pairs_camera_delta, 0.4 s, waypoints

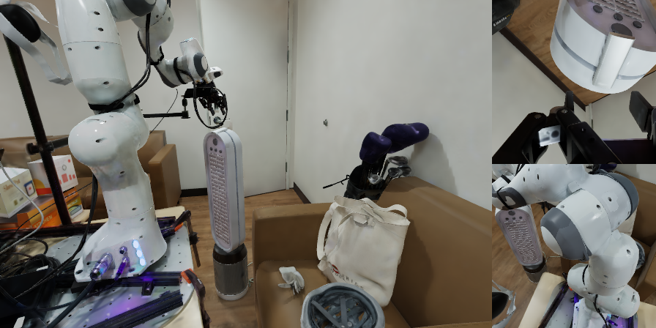R -135 -250 1174, 28 69 66, -89 -7 45, 58. Camera 563, -4 -95 -30

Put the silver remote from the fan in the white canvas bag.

position x=-36 y=+12 z=+0 rotation rx=+1.6 ry=+7.1 rz=+4.0 grip=-1
